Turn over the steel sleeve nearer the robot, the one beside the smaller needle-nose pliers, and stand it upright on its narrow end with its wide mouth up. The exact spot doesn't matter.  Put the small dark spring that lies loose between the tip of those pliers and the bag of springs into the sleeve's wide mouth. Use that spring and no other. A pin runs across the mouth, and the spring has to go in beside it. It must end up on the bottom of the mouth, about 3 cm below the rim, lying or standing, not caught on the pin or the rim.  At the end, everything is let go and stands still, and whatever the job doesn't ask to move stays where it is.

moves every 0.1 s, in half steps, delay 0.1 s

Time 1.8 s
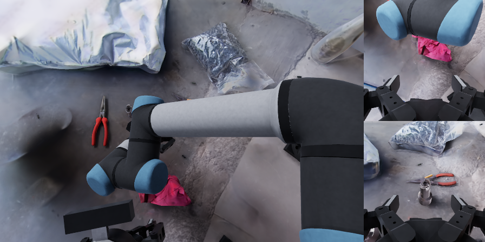C580 R482689282548562562579500438085 L471624216498600503599501517085

R496508495
hold
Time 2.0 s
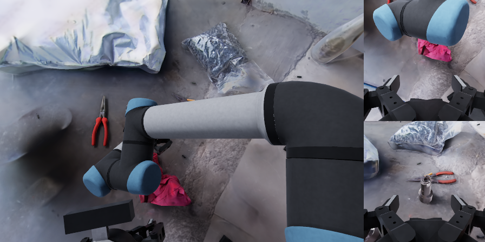C580 R482690282549562561578500437085 L471624216498600503599501517085

hold
hold
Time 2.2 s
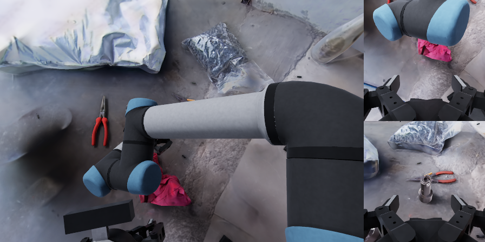C580 R482690282549562561578500437085 L471624216498600503599501517085

hold
R511512509502500499473
R518522521500500500473
